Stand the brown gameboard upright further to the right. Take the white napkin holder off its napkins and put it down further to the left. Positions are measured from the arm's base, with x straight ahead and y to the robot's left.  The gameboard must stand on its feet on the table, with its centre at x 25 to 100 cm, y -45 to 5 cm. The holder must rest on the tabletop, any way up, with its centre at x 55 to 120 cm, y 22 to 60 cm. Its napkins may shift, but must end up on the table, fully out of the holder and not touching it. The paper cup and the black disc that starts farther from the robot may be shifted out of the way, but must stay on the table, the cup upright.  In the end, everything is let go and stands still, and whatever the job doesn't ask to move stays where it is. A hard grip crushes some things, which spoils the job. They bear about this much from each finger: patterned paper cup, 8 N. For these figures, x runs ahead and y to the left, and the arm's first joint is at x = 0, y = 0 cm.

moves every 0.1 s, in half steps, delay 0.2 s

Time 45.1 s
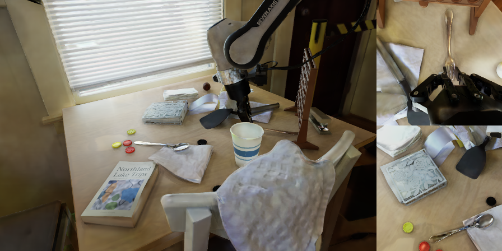C528 R547605433531595492473501404030e607467389

R503510500
R503508500
R501504502
hold
hold
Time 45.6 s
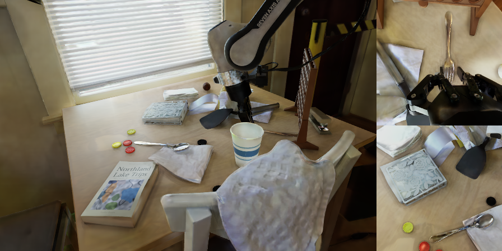C528 R548606433531595491473500404043e607467390

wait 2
R493482504
R487462503
R475422508
R464386510
R473398505
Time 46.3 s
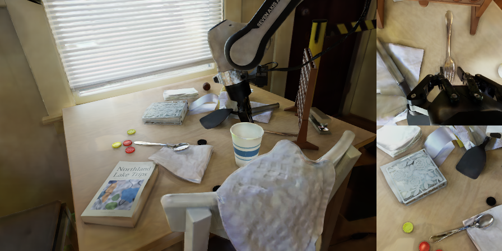C528 R547605434530595492473501404043e607467389

R485426497
R496462493
R502484490496498495500
R504494489495498494500
R504494489495498494500
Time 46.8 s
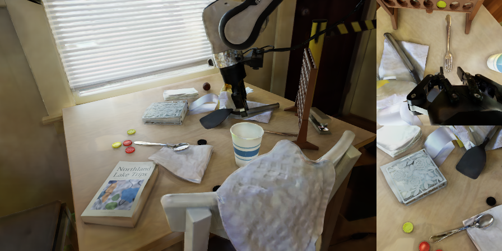C528 R543592436528596494473502404043e609463387

R499494493
R495494497
R493496501
R494500502
R497502503
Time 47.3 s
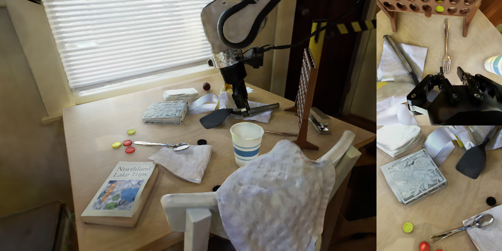C528 R543591434531595492473501404043e609463387

R500504503
R501504502
hold
hold
hold
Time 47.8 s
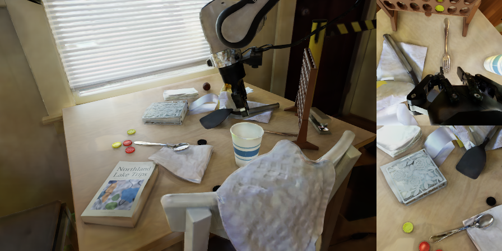C528 R543591434531595492474500404043e609463387

hold
R477486507505488496500
R457474511509474489500
R435466513513462484500
R425466517516454479500
R419472519517452477494
R419480525517452477494
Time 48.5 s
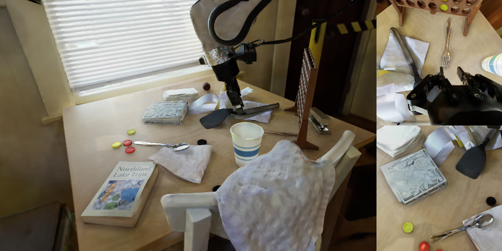C528 R537587434535594498485503401043e606466386

R420486529517452477494
R421490531517452477500
R422492532517452477500
R421492531519452479500
R421494531519454479500
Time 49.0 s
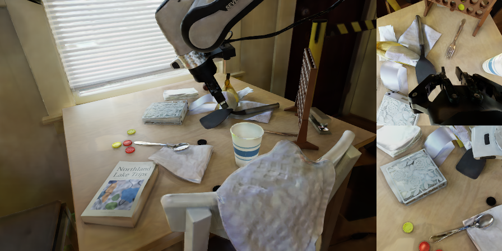C528 R523582435545588518517511402034e595476381

R421496528519454479500
R421498528519454479494
R424500528519452479494
R425502530519452479500
R427504528519452479500
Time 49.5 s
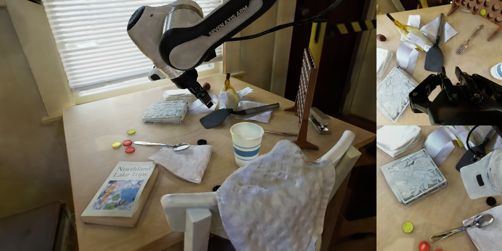C528 R510581436547579539547514413031e587490375

R430508529519454479500
R431510527520454480500
R436514526520452480500e485582479
R438516526520452480500
R440522528518452482500
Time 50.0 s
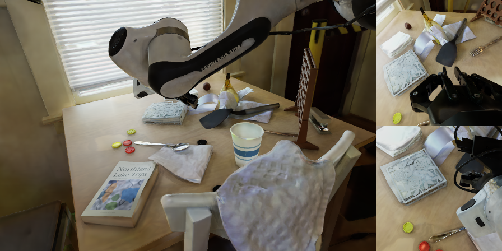C528 R498582438542569559573512433028e581505370

R441526529515450484500
R446530533515450484500e498502488
R455532531515450484500
R471524525512462487500
R483526520511466488500
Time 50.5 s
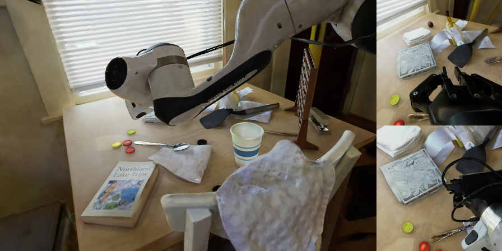C528 R488586440531558575590507458028e580513366

R489524518508468488500
R490522516508468488500
R496514511505474490500
R501510507503482495500
R502508506502488499500
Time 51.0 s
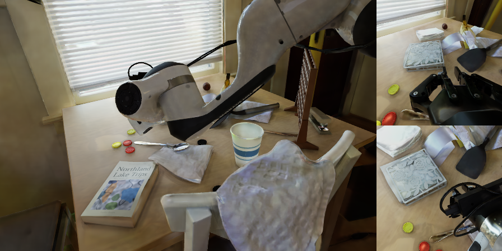C528 R484592443520551584597501476028e580513365

R502510506500492500500
R501514507500492500500
R500512506500494500500
R500510506498494501500
R498508507500494503500
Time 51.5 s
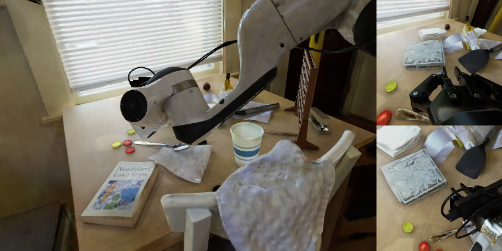C528 R484594444518550585598499479028e580512365

R498508507500494503500
R498508507500494503500
R497508505500494503500
R500506506
R503504503
R504500502
R504496499
